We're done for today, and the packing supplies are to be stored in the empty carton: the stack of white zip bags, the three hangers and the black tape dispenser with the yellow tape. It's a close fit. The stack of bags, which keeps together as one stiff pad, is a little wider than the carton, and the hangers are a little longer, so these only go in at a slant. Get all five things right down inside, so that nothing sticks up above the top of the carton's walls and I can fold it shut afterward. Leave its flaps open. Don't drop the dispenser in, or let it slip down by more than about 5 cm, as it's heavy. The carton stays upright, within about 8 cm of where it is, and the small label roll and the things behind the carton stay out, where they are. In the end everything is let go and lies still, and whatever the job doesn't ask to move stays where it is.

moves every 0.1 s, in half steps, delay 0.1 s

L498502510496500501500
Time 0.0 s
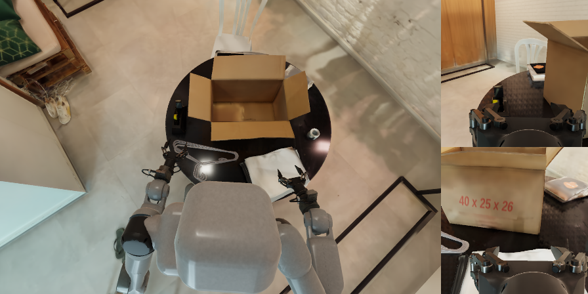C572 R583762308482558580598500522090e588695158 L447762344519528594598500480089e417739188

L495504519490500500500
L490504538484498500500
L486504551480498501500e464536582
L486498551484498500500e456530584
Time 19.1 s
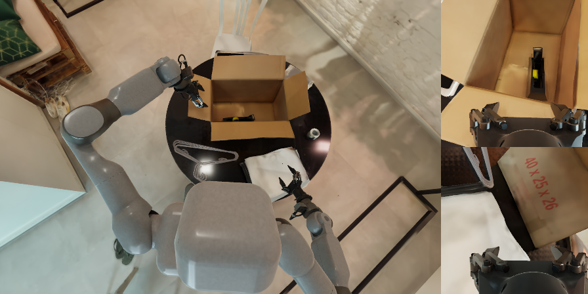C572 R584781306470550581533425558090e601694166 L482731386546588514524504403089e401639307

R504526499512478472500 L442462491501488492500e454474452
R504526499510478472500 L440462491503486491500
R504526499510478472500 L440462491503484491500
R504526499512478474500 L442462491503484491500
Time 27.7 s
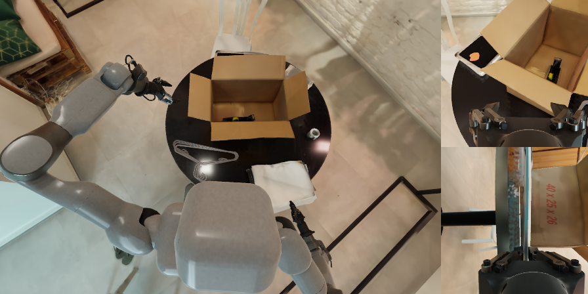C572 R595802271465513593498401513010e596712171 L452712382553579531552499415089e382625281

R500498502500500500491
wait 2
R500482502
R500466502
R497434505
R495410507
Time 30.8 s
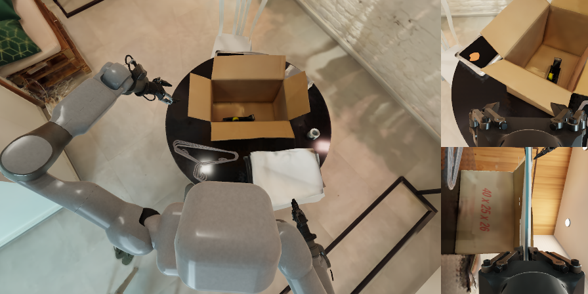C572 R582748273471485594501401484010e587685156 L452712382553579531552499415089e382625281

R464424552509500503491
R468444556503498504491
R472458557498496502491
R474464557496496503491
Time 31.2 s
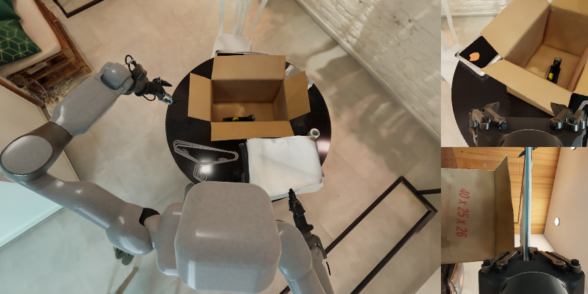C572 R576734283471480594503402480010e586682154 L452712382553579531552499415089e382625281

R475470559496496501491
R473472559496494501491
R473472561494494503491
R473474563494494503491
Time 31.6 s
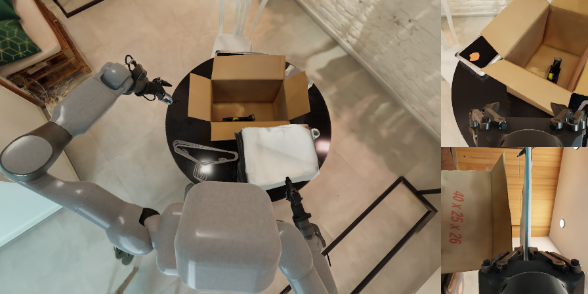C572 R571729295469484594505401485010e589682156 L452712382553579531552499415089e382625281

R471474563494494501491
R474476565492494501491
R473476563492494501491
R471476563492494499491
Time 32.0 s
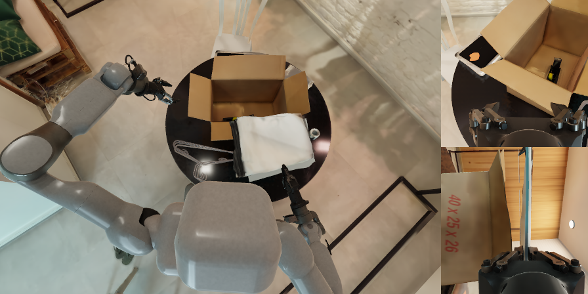C572 R567725308466490594508401492010e595685160 L452712382553579531552499415089e382625281

R472476565490494500491
R472476565490494500491
R469476563492494499491
R469476563490494500491
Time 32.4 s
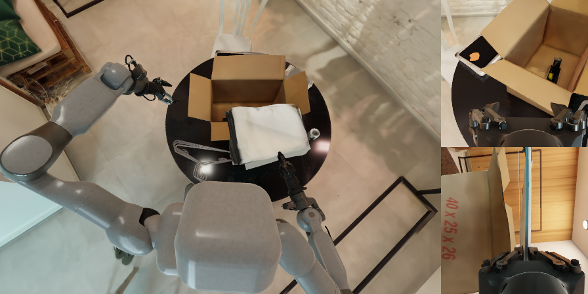C572 R562722321464498593509400501010e604688167 L452712382553579531552499415089e382625281

R469476563488494500491
R467474564490492498491
R467474564488492498491
R467474564486494498491
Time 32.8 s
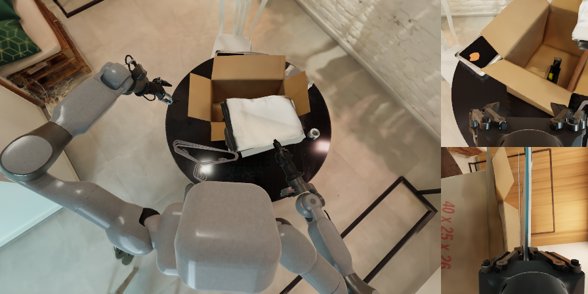C572 R558720334462508592509401512010e614692179 L452712382553579531552499415089e382625281

R467472564485494496491
R465474564483494495491
R467472564481496493491
R465470562480496491491
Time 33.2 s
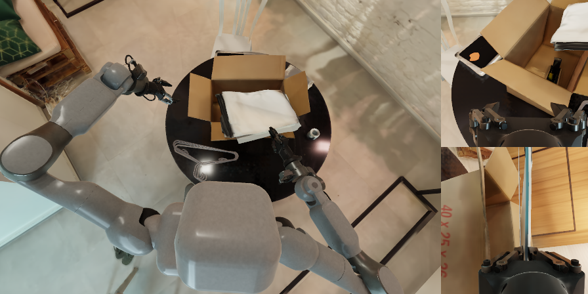C572 R552717348461524589509405530010e627691201 L452712382553579531552499415089e382625281

R465468562478498487491
R471470561475500486491
R480472542486498490491
R485474537488500490491
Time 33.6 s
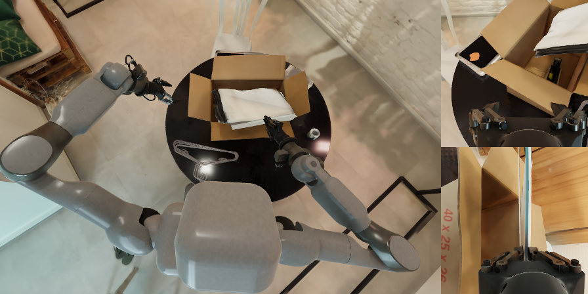C572 R547714357462540583504411545010e635682223 L452712382553579531552499415089e382625281

R494486537480506489491
R490476540484504488491
R492480528493502491491
R499486522493504491491
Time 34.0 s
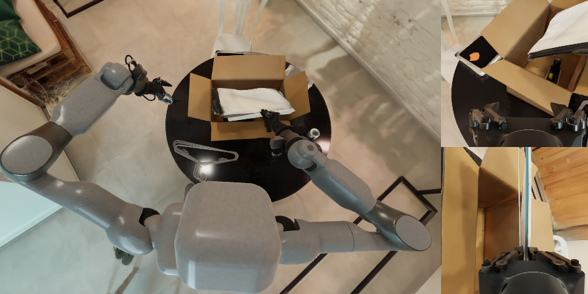C572 R544711363467553578500417556010e636668239 L452712382553579531552499415089e382625281

R501490520489506492491
R500484524491504493491
R499484522493504493491
R503488520493506493491
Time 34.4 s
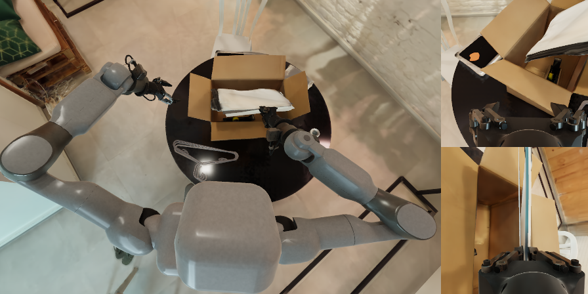C572 R543711365471560575499422563010e634661247 L452712382553579531552499415089e382625281

R502488516497504496491
R502488516497502496491
R505490517493504495491e485458523
R505488517495504497491e485458519
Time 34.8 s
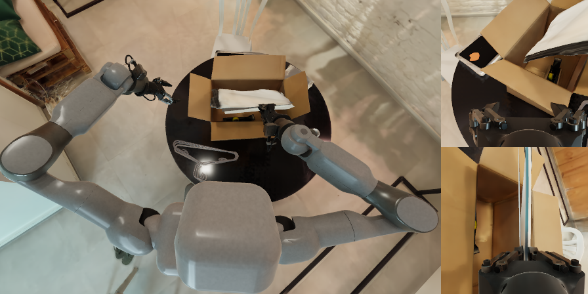C572 R542710367474566571499426568010e632655252 L452712382553579531552499415089e382625281

R508488515
R509492509
R509494507
R507494507
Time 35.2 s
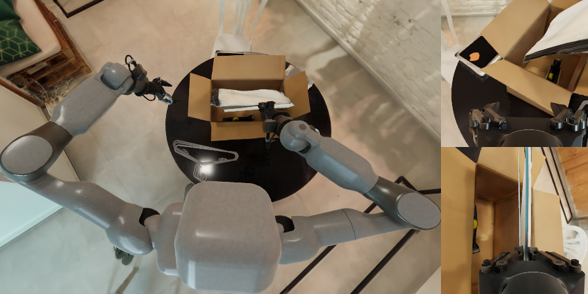C572 R542709368475566571499426568010e631651254 L452712382553579531552499415089e382625281

R507496507
R507496505
R505496503
hold
hold
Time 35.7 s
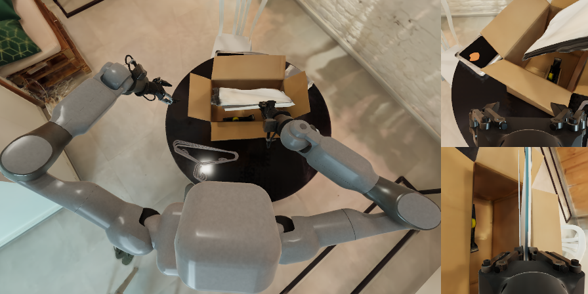C572 R543709369476566572499426567010e631651254 L452712382553579531552499415089e382625281

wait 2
R501514508498500498491
R500526516496500499491
R500546524490500500491
R498560529488500500491
R501568532488500500491
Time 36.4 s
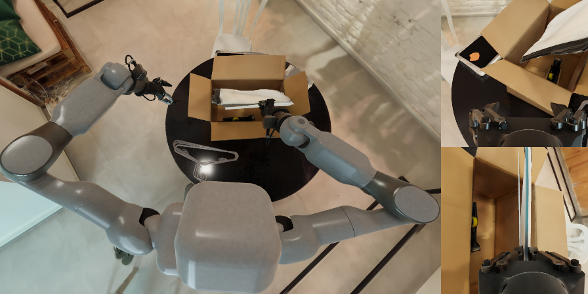C572 R544714373476568569499429570010e629649258 L452712382553579531552499415089e382625281

R499570531486498500491e471470549
R499570531486498500491e470470551
R503564532488500498491
R501566530488500500491
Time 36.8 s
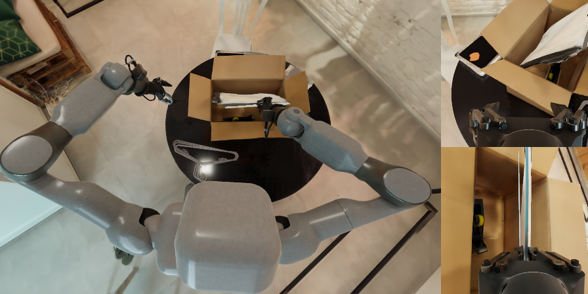C572 R544729380476575562499436577010e623645269 L452712382553579531552499415089e382625281

R498570525488500500491
R499572522488500500491
R497574521490500500491
R497574519490500500491e469502549
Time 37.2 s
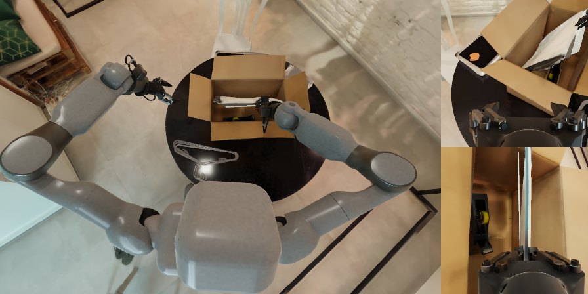C572 R544740385476578557499441581010e619646277 L452712382553579531552499415089e382625281

R494570513490498500491e469502545
R497546509493498497491
R497538507496500499491
R495538507494500501491
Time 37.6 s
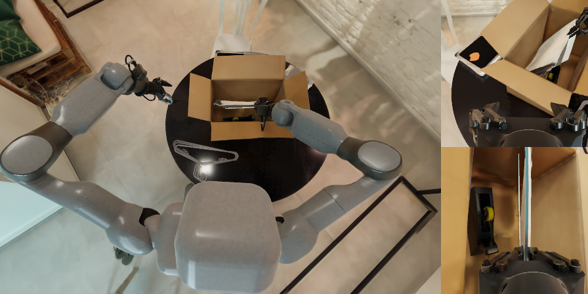C572 R544752388476581553498445584010e615647284 L452712382553579531552499415089e382625281

R497536505
R497530505
R494524503
R494522503496500501491
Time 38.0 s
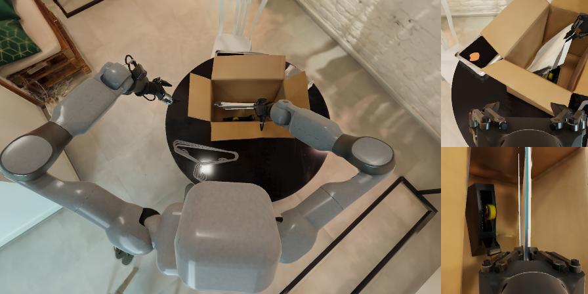C572 R544757389476582551498447585010e613649287 L452712382553579531552499415089e382625281

R494516501
R494514501
R494514501
R494514501
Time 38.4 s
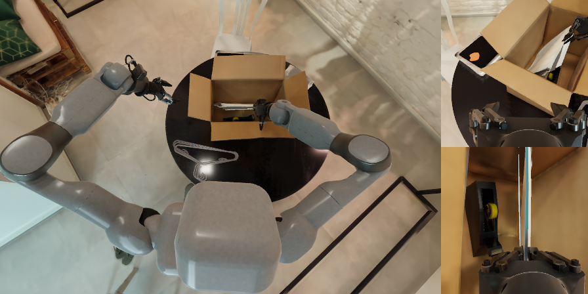C572 R544760390476583550498448585010e612650289 L452712382553579531552499415089e382625281

R494514501
R495512497
R497510494
R499510494
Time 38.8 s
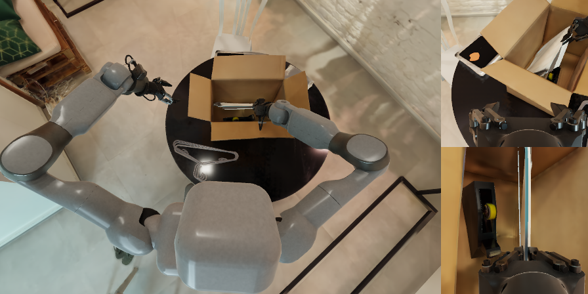C572 R544761391476583551498447585010e611650290 L452712382553579531552499415089e382625281

R499510494
R499510494
R499508494
R501508496
R501508496
R503506495
R503506495
R504506497
R504506497
R504506497
R504504497
R504504497
R504504497
R504504497
R504504497498500500527
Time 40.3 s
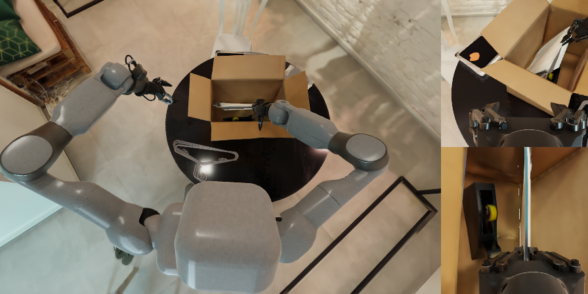C572 R543761391475583550498448585009e611651290 L452712382553579531552499415089e382625281

R504504497498500500527
R502500500500500500521
R497492505500500500506
R497492505
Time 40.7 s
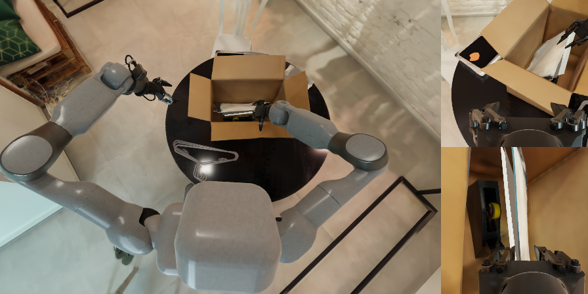C572 R544763390476584549499449586035e611651290 L452712382553579531552499415089e382625281

R497492505
R496494503
R501486496
R504478489
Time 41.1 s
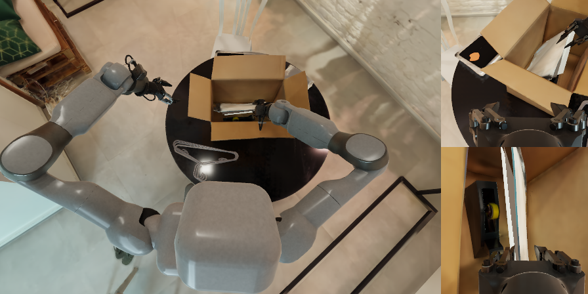C572 R544762390476584549499449586036e611650290 L452712382553579531552499415089e382625281

R509466482
R514460475
R516450473
R516446473
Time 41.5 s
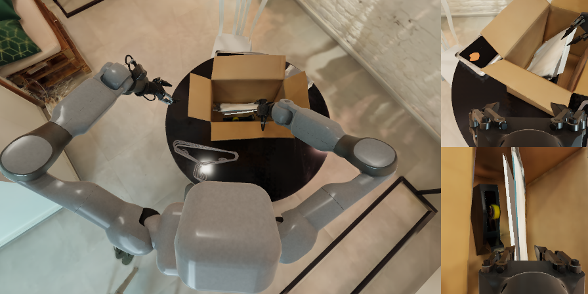C572 R546753386476584549498449586036e615647283 L452712382553579531552499415089e382625281

R521430466
R526416460
R526410461
R525414464
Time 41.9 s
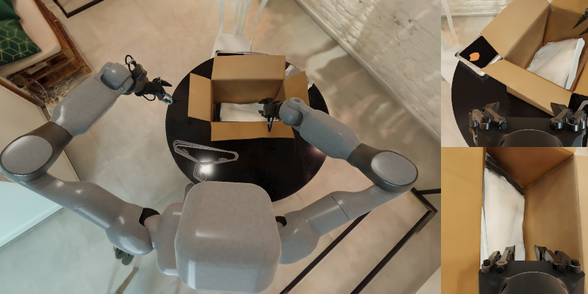C572 R550738379476584549498449586036e620642273 L452712382553579531552499415089e382625281

R518440473
R512462484
R506488487
R503498493
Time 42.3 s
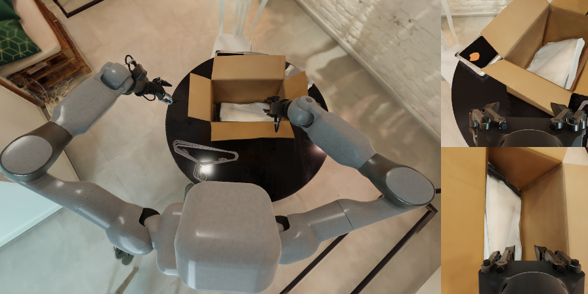C572 R553728375476583550499448586036e623641265 L452712382553579531552499415089e382625281

R501506494
R501506496
R501506496
R501506496
R499504496
R499504496
